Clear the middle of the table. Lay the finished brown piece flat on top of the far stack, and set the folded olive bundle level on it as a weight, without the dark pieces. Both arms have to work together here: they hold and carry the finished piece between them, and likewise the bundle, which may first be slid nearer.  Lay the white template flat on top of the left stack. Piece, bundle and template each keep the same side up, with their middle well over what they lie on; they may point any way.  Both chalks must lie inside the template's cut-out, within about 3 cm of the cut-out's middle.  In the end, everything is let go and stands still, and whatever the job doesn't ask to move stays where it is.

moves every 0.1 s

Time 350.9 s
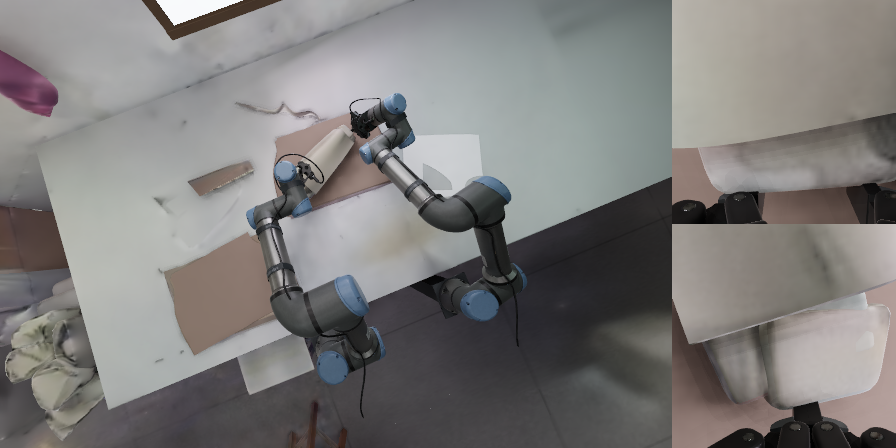C585 R517804385452587506444464575000 L454804313499600499569500428048

R498502501 L506505507
R498503500 L506504507
R498502500 L506503506
R497501500 L506502506
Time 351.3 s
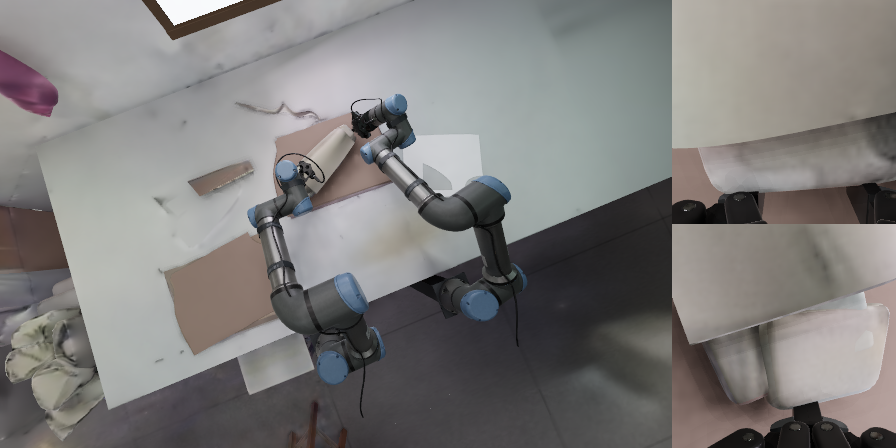C585 R517806386451587507445464575000 L454806314500600499569499428048

R497501500 L506502506
R497501499 L506502506
R497500499 L505502506
R496500499 L505501505
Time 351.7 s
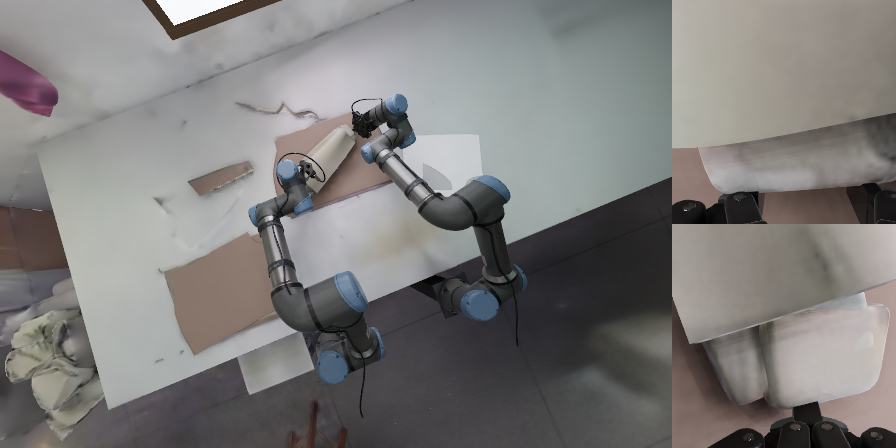C585 R518807386451587507445464575000 L455807315500600499569499428048

R496499499 L505501505
R496499499 L505501505
R496499499 L505501505501501500500
R496499499 L505501505
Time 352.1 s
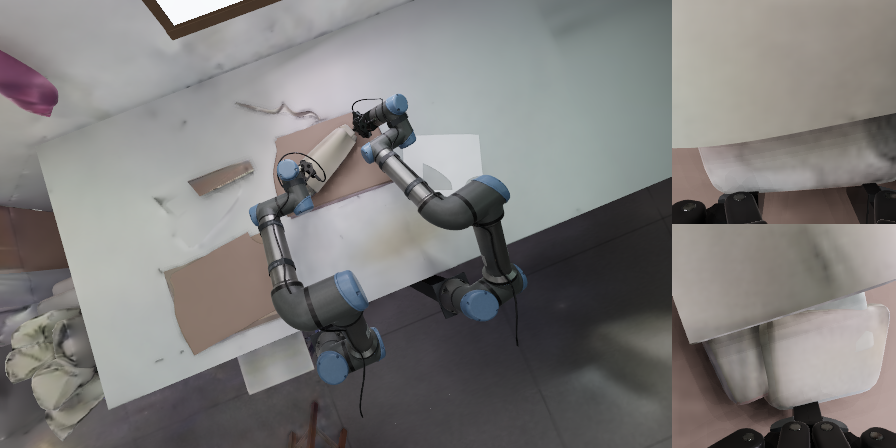C585 R519808387451587507445464575000 L455808316499600499569500427048

R496499499 L505501505
R496499499 L505501504
R496500499 L505501504
R496499499 L505501504
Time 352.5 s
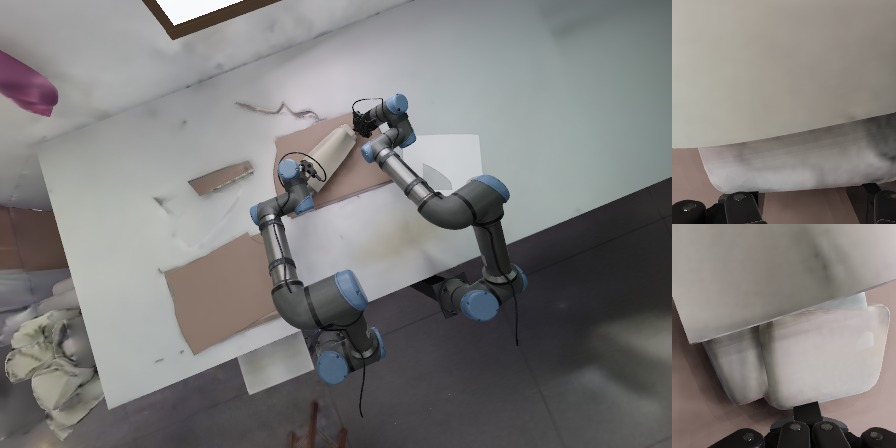C585 R519809387451587507445464575000 L456809316499600499569500427048

R496500499 L505501505
R496500499 L505501505
R496499498 L505501504
R495498497 L505500503
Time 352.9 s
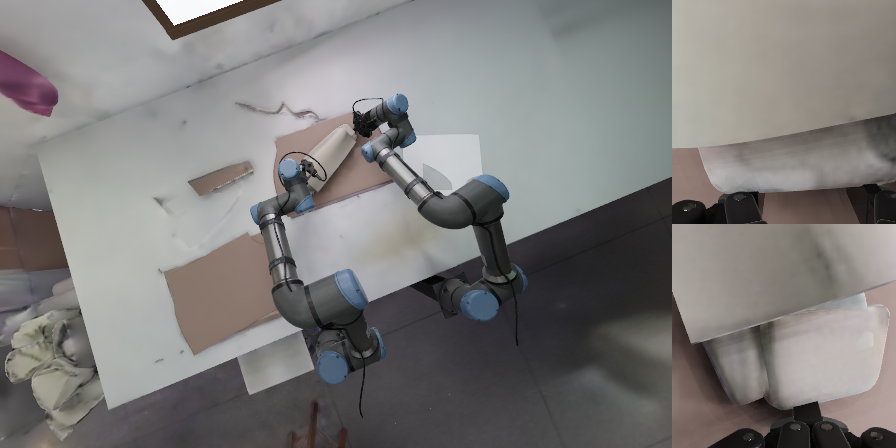C585 R519809388451587507445463575000 L456809317499600499569500427048

R495498497 L504500502
R495498497 L504500502
R495498497 L504500502
R495498497 L504499502
R495498497 L504499502
R495498497 L504499502
R499497501 L500498498
R503496505 L496497494
R504496506 L496497494
R507485508 L493485493
R508474508 L492474493
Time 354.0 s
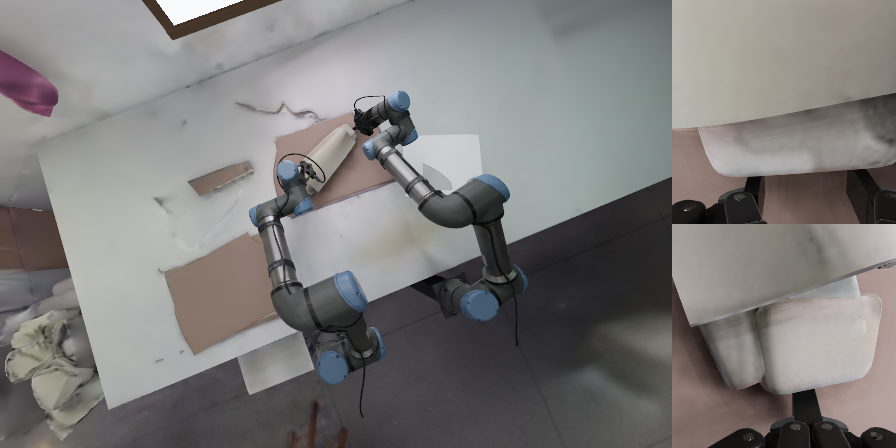C585 R521807389451587505445464575000 L455807315500600500568500427048

R508464509 L491465492
R506460508 L493465493
R504473505 L496476496
R502485503 L498488498
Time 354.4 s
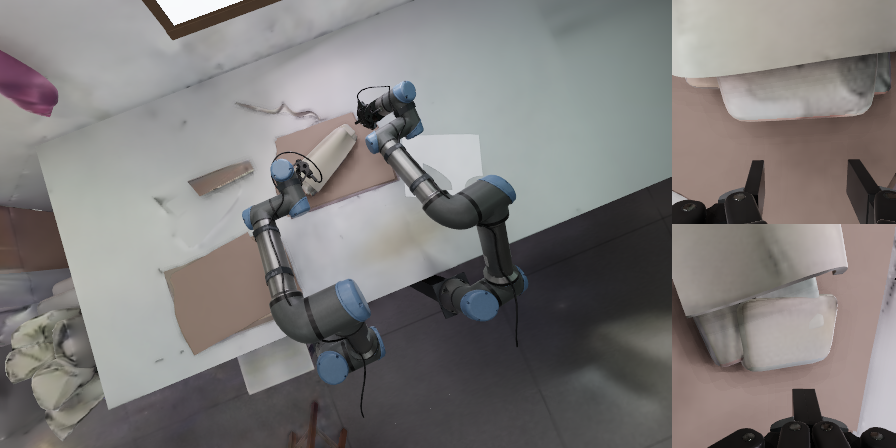C585 R523797391451587505445464575000 L453797313500600500568500427048

R501495502 L499498500
R500495501 L499498500
R500496501 L499498500
R500496501
R500497501
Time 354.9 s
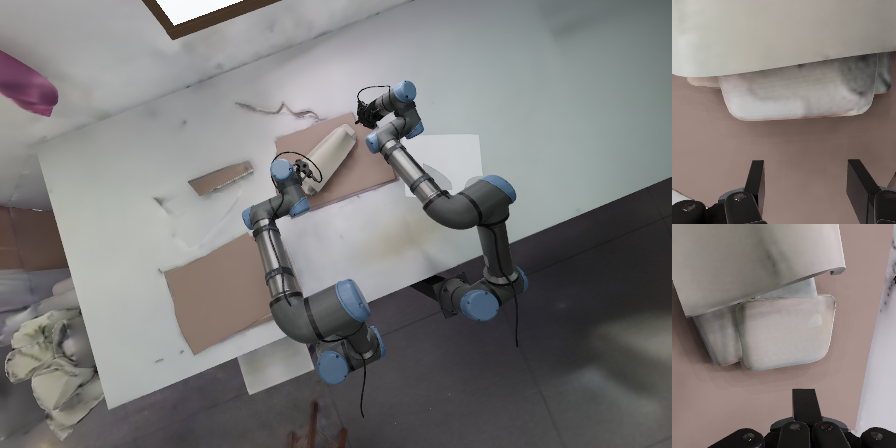C585 R523796392450587506445464575000 L452796313500600500568500427048

R500497501
R500498501
hold
hold
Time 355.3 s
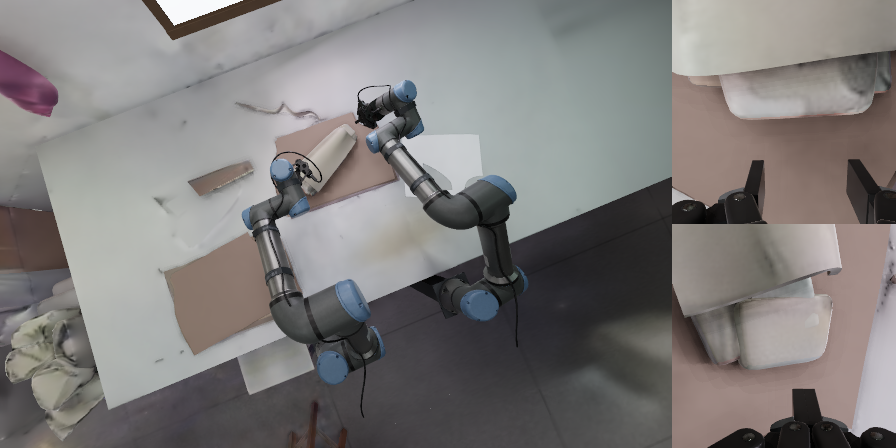C585 R523796392450587506445463575000 L452796313500600500568500427048

R510491499499503498540 L508491493500504500500
R520482498498505496540 L517482485500506500500
R533472496497508494540 L528472476500510500500
R537470495497508494540 L532469473500510500500
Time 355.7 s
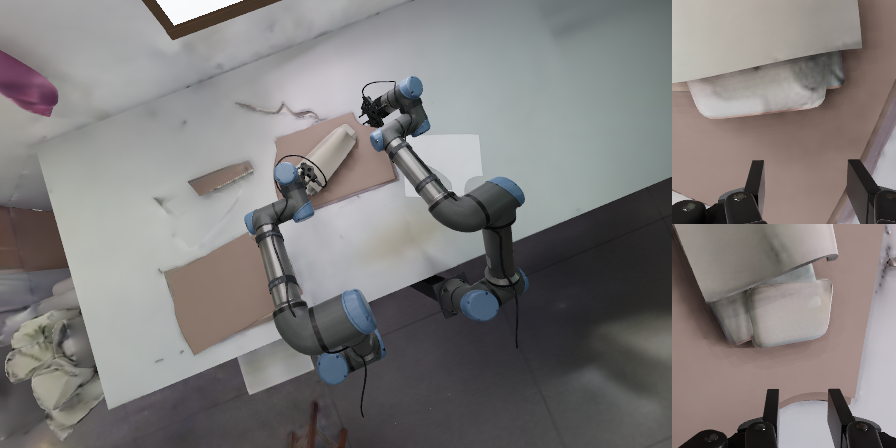C585 R530789391455589507448467579035 L458789307499600500562500422048

R540467495497509494540 L534466472500512500500
R540466495497509494540 L535466471500511499500
R540466495497509493533 L535466471500511499500
R540466495497509493520 L535466471500511500500
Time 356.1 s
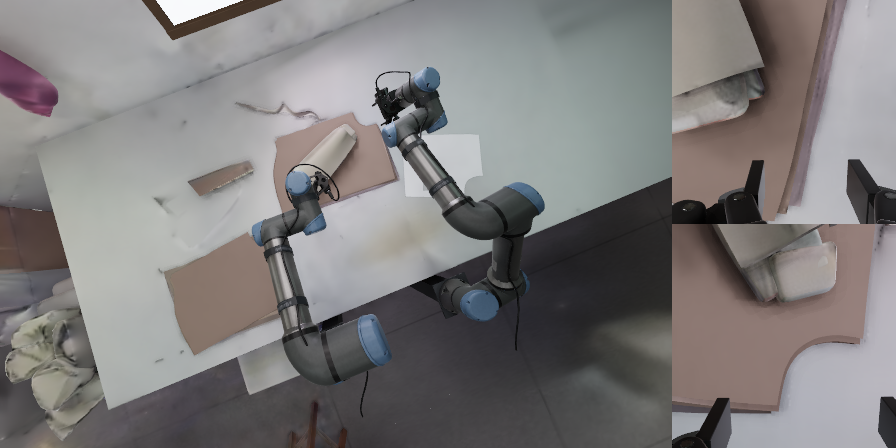C585 R545776389463592509455474586084 L471776296500600500550500414048

R535471495497507494507 L530470475500510500500
R531474496497507495500 L526474478500509500500
R518486497498504497500 L515486487499505500500
R508493499 L508495494
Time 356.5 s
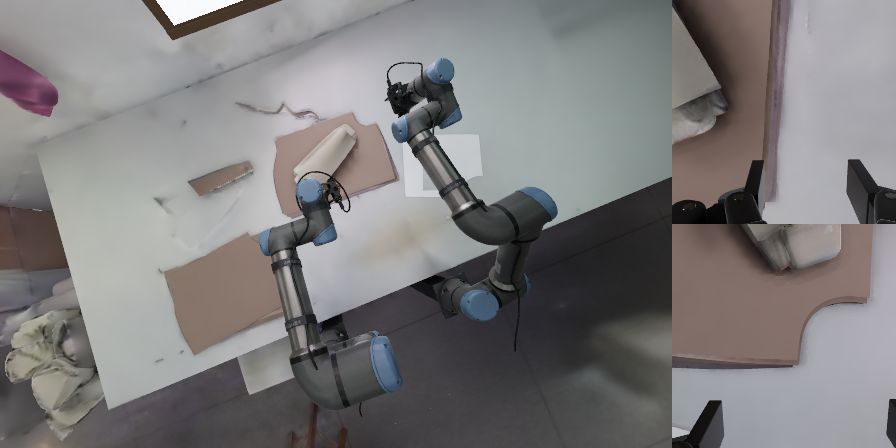C585 R554768388469595508461479590088 L479767290500600500542500409048

hold
L501502500
L501502500
hold
hold
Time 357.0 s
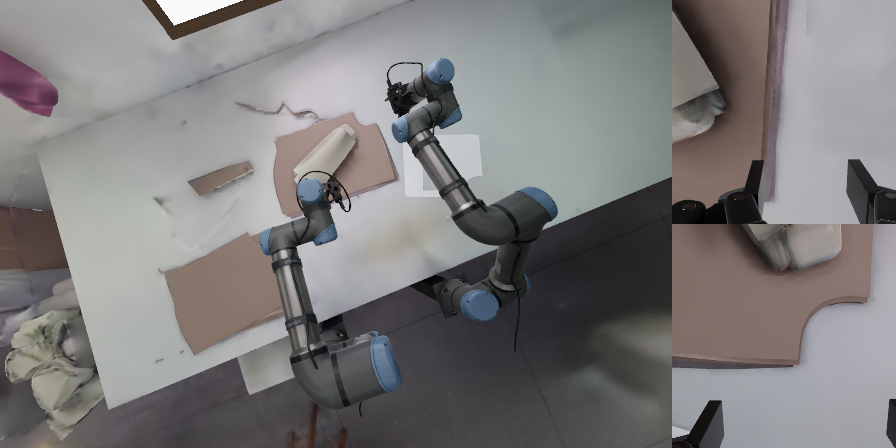C585 R554768388469595508461479590088 L479768290500600500542500409048

R514498503499502499500
R552491508498508498500
R606481512497518495500
R658470508496527493500
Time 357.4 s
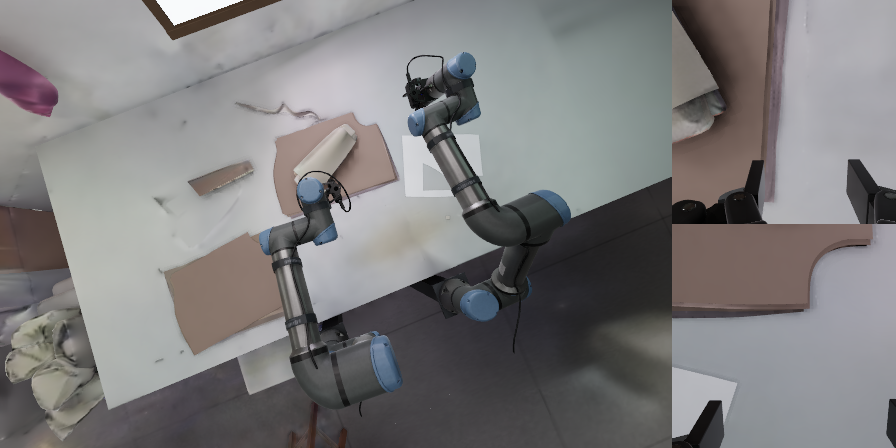C585 R579763390474596510473483595088 L479768290500600500542500409048

R614479502497520495500
R633475490496523494500
R660471471493528493500
R642473474494525494500
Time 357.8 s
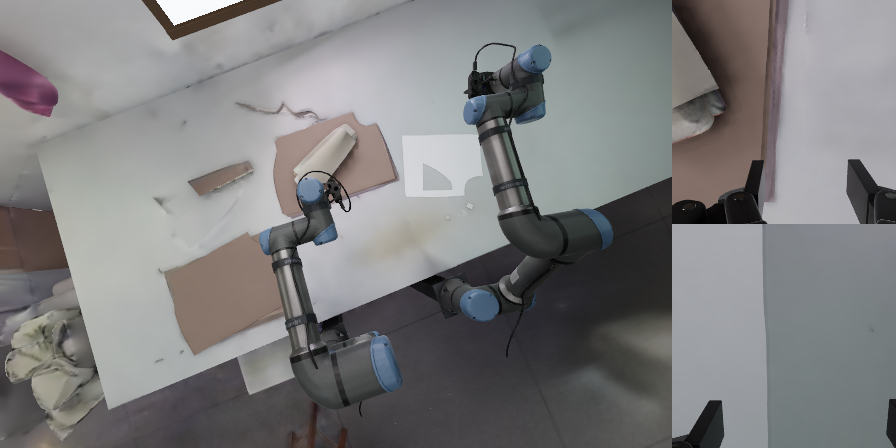C585 R633753385485598510504490599088 L479768290500600500542500409048

R636473457494525494500
R645473438493528493500
R628476443494525494500
R605477439495522496500
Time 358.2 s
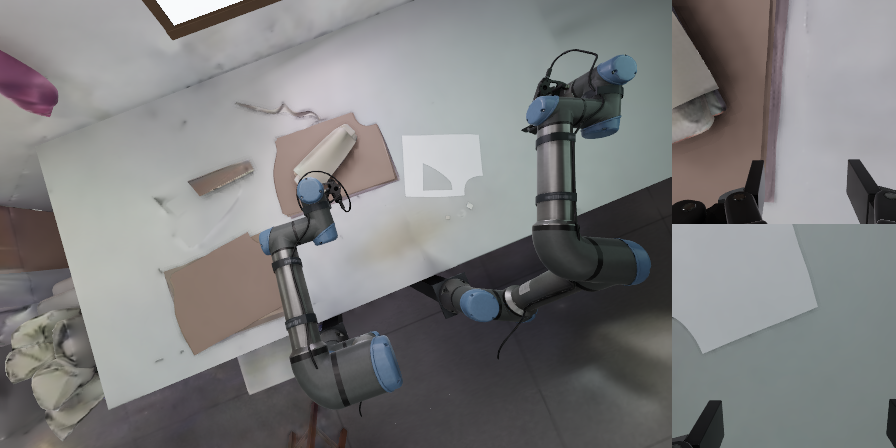C585 R678744366494600506533496594088 L479768290500600500542500409048

R596479432495521496500
R584482440495518496500
R555487453496513497500
R534493469497508498500
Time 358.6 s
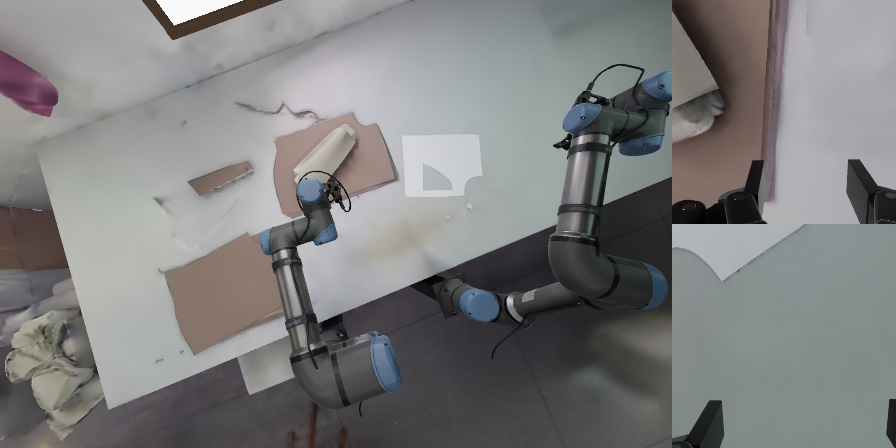C585 R705738346499600501552500585088 L479768290500600500542500409048

R528494474498507499500
R506499494
hold
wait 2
L504501505
